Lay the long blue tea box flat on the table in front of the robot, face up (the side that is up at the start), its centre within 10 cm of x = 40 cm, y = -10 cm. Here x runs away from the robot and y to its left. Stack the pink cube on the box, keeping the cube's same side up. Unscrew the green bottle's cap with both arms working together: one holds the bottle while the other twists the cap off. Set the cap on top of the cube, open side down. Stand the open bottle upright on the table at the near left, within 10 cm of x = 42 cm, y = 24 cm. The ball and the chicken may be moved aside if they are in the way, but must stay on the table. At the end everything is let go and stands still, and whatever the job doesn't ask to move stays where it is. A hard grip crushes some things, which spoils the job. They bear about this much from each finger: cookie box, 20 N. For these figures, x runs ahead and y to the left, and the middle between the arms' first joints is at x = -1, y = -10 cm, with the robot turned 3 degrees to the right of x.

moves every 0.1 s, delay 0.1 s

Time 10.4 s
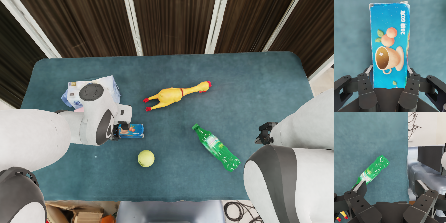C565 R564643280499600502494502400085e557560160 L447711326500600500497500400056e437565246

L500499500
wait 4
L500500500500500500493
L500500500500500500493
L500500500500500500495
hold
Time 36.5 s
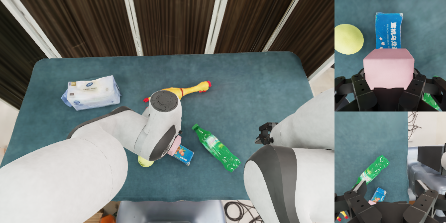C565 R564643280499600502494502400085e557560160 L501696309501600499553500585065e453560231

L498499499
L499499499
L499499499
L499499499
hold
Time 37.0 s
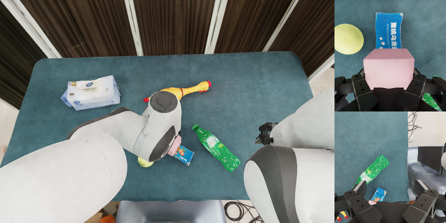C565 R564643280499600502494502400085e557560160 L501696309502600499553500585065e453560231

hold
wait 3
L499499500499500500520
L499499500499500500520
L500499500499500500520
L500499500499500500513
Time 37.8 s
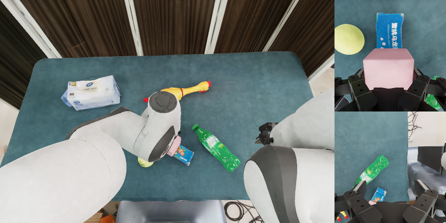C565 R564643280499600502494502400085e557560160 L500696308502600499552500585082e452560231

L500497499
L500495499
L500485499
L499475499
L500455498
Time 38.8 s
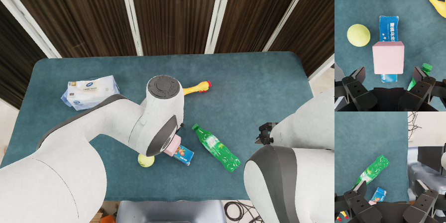C565 R564643280499600502494502400085e557560160 L504677308503600499554499584085e447555221

L544505505495507496500
L548508506494508495500
L554508507494509495500
L547508507495507495500
L548512507494508495500
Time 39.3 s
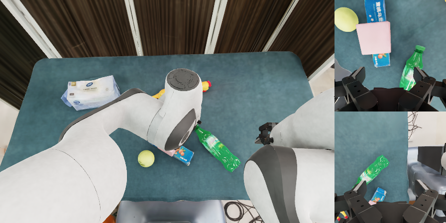C565 R564643280499600502494502400085e557560160 L518675307507600495561500580085e451557225

L550516506494509495500
L554519506493510494500
L545517506494508495500
L542524506494508495500
L536528507495508495500
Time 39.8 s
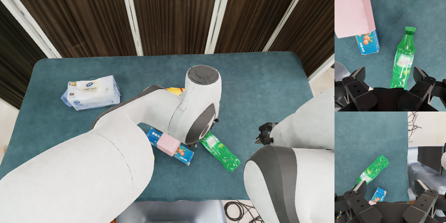C565 R564643280499600502494502400085e557560160 L532678308511599489567501574085e457562233

L534529506495507495500
L531529506495507495500
L529525506496506495500
L525522506497505496500
L521520506498504496500
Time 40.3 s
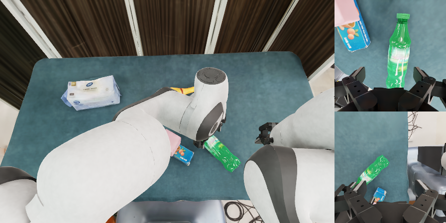C565 R564643280499600502494502400085e557560160 L540686308513598484572502569085e462567239

L518518506498504496500
L517517506498503496500
L516516506499503496500
L516516506499503496500
L515516506499503496500
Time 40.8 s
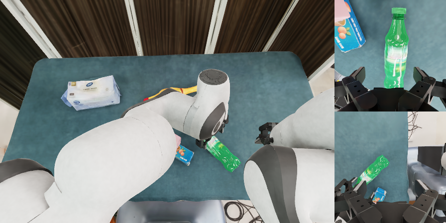C565 R564643280499600502494502400085e557560160 L543689308514597481574502567085e464570242

L514514506499502497500
L513512506499502497500
L512510506500501497500
L511508505500501497500
L511508505500501497500
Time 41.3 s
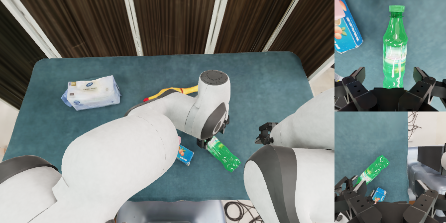C565 R564643280499600502494502400085e557560160 L544691308514597480575502566085e465572244

L510508505500501497500
L509508505
L507506503
L504504502
L502501501
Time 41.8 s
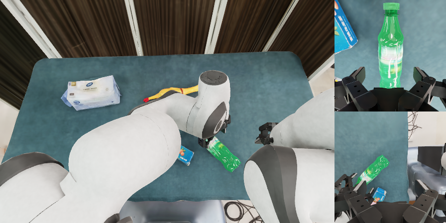C565 R564643280499600502494502400085e557560160 L546693309517597480576500566085e466573245

hold
L498498501
L497498500
L497498500
L497498499
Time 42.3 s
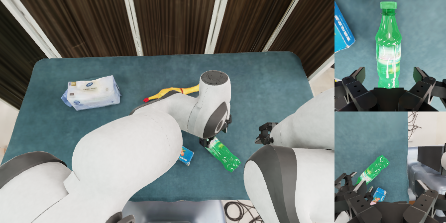C565 R564643280499600502494502400085e557560160 L547694310517597480576500565085e467574245

L498498499
L498498498
L499498498
L499498498
L502506498
L506515497
L508526496
L510535495
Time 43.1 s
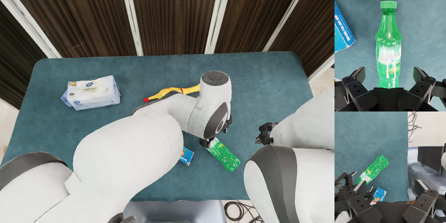C565 R564643280499600502494502400085e557560160 L547694309517597480576500565085e468574245

L508532497
L507532498
L506528499
L506525500
L506522500
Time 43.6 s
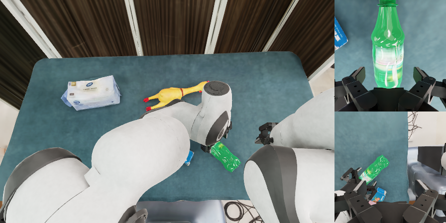C565 R564643280499600502494502400085e557560160 L549704307516597480576501565085e471578248

L505519499
L504517499
L502516498
L501515498
L501515497
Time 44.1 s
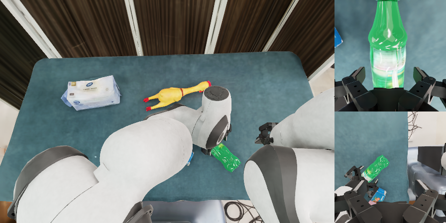C565 R564643280499600502494502400085e557560160 L550708306516597480576501565085e472580249

L501514497
L501512498
L501509499
L501508500
L501507500
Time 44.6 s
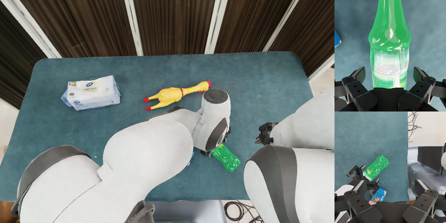C565 R564643280499600502494502400085e557560160 L550711305516597480576501565085e473581249

L501506500
L501505499
L501502499
hold
hold
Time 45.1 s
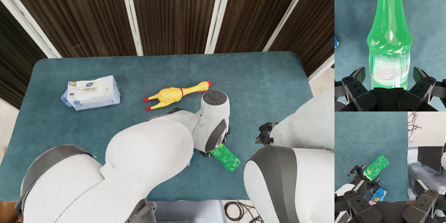C565 R564643280499600502494502400085e557560160 L550713306516597480576500565085e473581250

hold
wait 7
L500499501500500500460
L500499501500500500460
L500499501500500500460
L500499501500500500460
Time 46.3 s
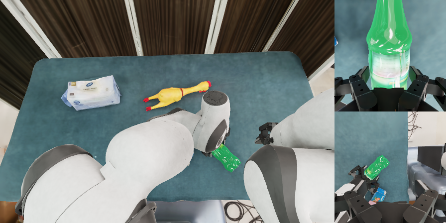C565 R564643280499600502494502400085e557560160 L550712305517597480576500565066e473581250

L500499500500500500460
L499499500500500500460
L499499500500500500460
L499500500500500500460
L497493498
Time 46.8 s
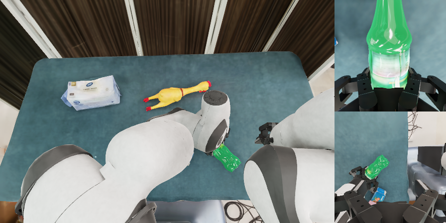C565 R564643280499600502494502400085e557560160 L550712305517597481576500565054e473581250

L496486497
L495469496
L493455494
L492446492
L492442492
L491458491
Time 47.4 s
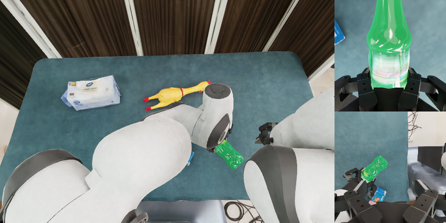C565 R564643280499600502494502400085e557560160 L551700306518597482576498564054e470576246

L491477491498499502490
L491493492498498502490
L492503493498498502490
L494505494498498502490
L495503495498498502490
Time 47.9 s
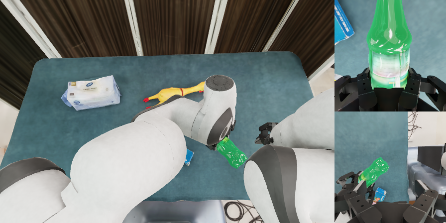C565 R564643280499600502494502400085e557560160 L550692305518597481577498564054e467572242

L497501496498498502490
L498500498
hold
hold
hold
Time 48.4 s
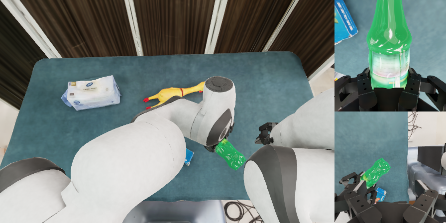C565 R564643280499600502494502400085e557560160 L549693304517596480576500565054e467571242

L500498501
L500498502
L500499502
hold
hold
hold
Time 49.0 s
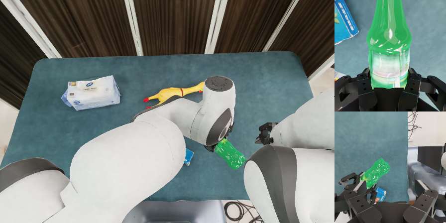C565 R564643280499600502494502400085e557560160 L548692304517596480576501565054e467571242

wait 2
R500500500500500500477 L497494500503503499490
R500500500500500500477 L493487500506505498490
R500500500500500500480 L485474500510509497490
R500500500500500500489 L478464500514512496490
L476467499514512496490
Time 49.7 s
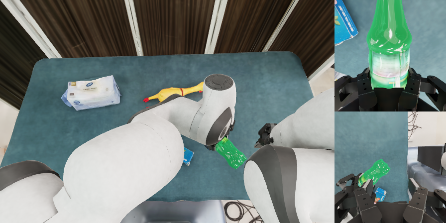C565 R564643280499600502494502400062e557560160 L548688305518597483578497563054e465569240

L472465497515513496490
L469465497517514496490
L471471497515513496490
L466470496517514496490
L463469497518515495490
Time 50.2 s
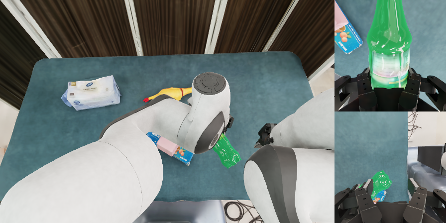C565 R564643280499600502494502400062e557560160 L541674305521598496585484550054e457561229

L468477497515513496490
L463477496517514496490
L460477496518515495490
L467484495515512496490
L462486494516513495490
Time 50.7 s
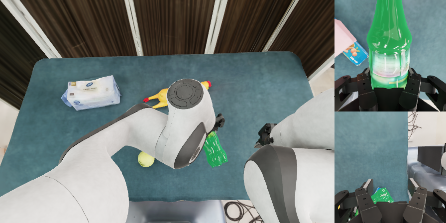C565 R564643280499600502494502400062e557560160 L531665306526596510590472532054e449555218

L458487495517515495490
L465492495514512496490
R489500502 L459495495515512496490
R479501503 L456496495517514495490
R478501503 L463498495515512496490
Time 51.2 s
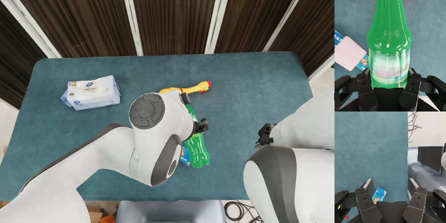C565 R563643280500600502495502400062e557560160 L520660306534592520592463514054e441552208

R467501506 L461501494515512497490
R459502507 L461502494515512497490
R454502509 L461503494516512496490
R450502511 L459505494516512496490
R449502514 L459506493516512497490
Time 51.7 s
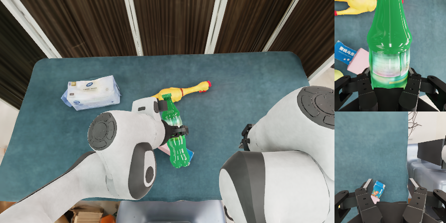C565 R551643280500600501496501400062e557559161 L506661306543586529590457495054e433551202

R448501516 L459506493516512498490
R459501515 L468505493512509499490
R458501516 L469504494512509499490
R456501516 L467504494513510498490
R450501517 L463505495515511498490
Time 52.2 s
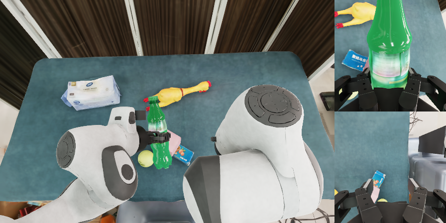C565 R536644281501600502496502400062e557558164 L494663305550579535586455478054e423552201

R458501515 L469505494512509499490
R456502515 L469504493512509498490
R454502515 L468504493513510498490
R448502516 L464505493514511498490e459513490
R456501514 L470504493512509499490e469510488
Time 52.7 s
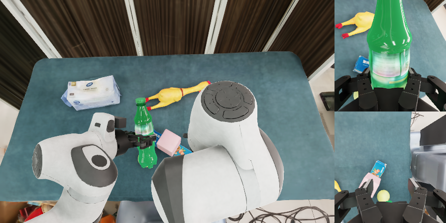C565 R522644284501600502496502400062e556556170 L482665305557572540581455463054e411555202

R454501514 L471504492512509498490
R452502515 L469504493512510497490
R447502516 L464506494513511497490
R455502514 L469504494511509497490
R453502514498501502500 L468504493512509498490
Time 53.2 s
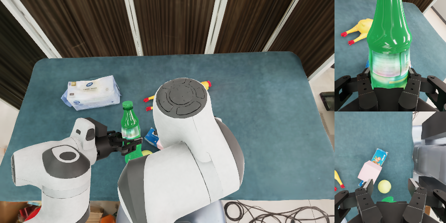C565 R507645286502600502496502400062e554554177 L471667305564564542575458449054e401558199

R451502515498502502500 L468505493513511498490
R446502516499502502500 L465506492514512498490e486509480
R455502514 L471506493511509498490e492506483
R454503514 L470506493512509499490
R453503515 L469508493512510499490
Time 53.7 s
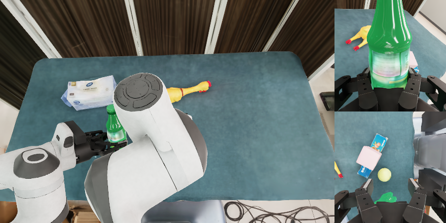C565 R492645287501600501495501400062e551552187 L460668304572555543567462436054e396561193

R449502517 L465509493514512499490
R458502516 L470507496511509499490
R456503516 L469508498512509499490
R454503517 L469509498512510500490
R448503518 L465512498513511500490e501498514
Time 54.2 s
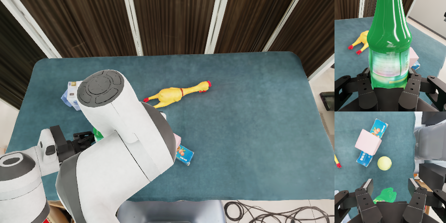C565 R478645289500600500495501400062e548552196 L449669303579546541558468425054e393563191

R456503516 L471512499510509501490e503496515
R454504516 L471514500510509502490
R452504517 L471516499511511502490
R447503517 L468517499512512502490
R456503515 L474514500510510502490
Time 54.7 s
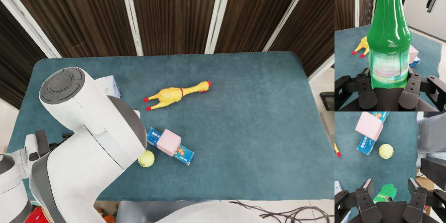C565 R463646292500600501495501400062e545553207 L438672302584537539549477416054e389565194

R454503514 L473514500510510501490
R454503515 L473514500512511500490
R449503515 L470516500513512499490
R457502513 L476512501511509499490
R455503513498501499500 L479512503511508498490
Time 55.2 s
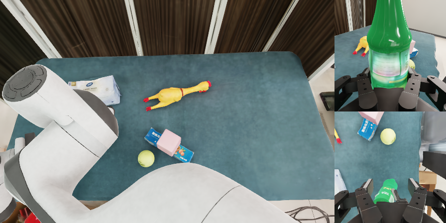C565 R448647294499600502495502400062e540557219 L427677301589532532538487409054e382570199

R454503514 L481513503511508497490
R448503515 L480516502512509497490
R457503513 L484513503510507498490
R457504514 L490514504508505498490
R461504514 L495514504506503499490
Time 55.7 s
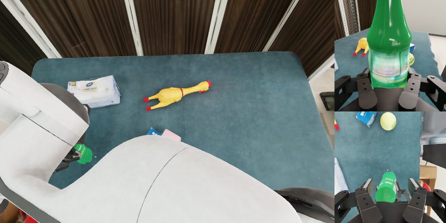C565 R434647295500600501495501400062e533563230 L419682300592527528530495405054e374578201

R462503515 L498514503505503499490
R465503514 L498514503505503500490
R471503513 L498512503504502500490
R475503512 L498512503504502501490
R479502511 L499511502504502501490
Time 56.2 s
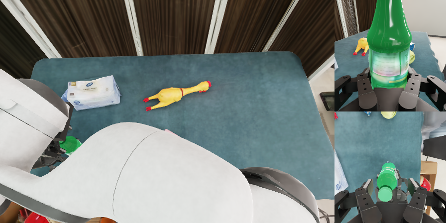C565 R423648297500600500496500400062e526570236 L418686300593524527529496404054e369583202

R482502510 L500511502504502501490
R483502510 L500511502503501502490
R484502509 L500512503503501502490
R485502509 L499512503503501502490e491512500
R485502509 L499513503503501502490e491513500
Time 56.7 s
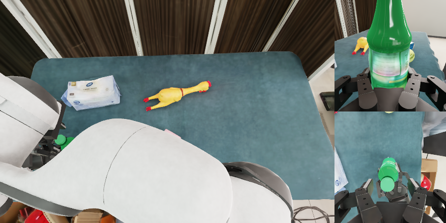C565 R418648298500600500495500400062e522574239 L418688300594524526528496404054e368585202

R488502508 L499511504503500502490
R491502508 L499509504503500502490
R494502507 L500508504503500502490
R495501507 L499507504503500503490
R496501507 L499507504503500503490
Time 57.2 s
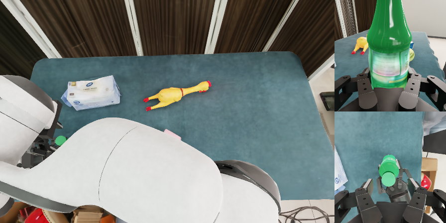C565 R416648299500600500495500400062e520576240 L418689300594523526528497404054e366587202

R496501505 L499507504503500503490
R497501503 L500505503502500502490
R498501502 L500503503
L500501502
hold
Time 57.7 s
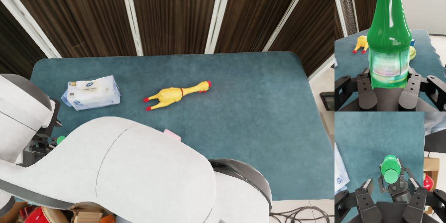C565 R414649300501600500494500400062e519578241 L418691301593524527528499404054e366588202

hold
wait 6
R500506499
R500512500
R500517500
R500520500
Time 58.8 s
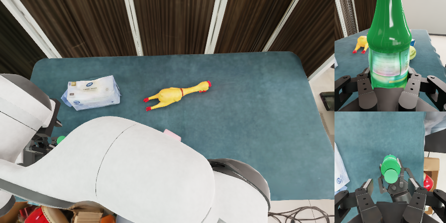C565 R414649300501600500494500400062e518578241 L418691301593524527528499404054e365588202

R499519501
R498516502
R498514502
R498513501
R499513501
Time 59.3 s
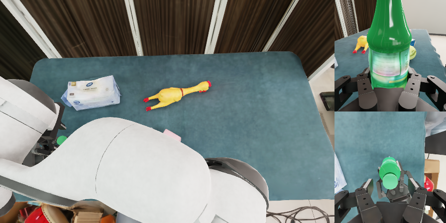C565 R415655300502600499494500400062e518579242 L418691301593524527528499404054e365588202

R499513500
R499510501
R499507502
R499505502
R499504503
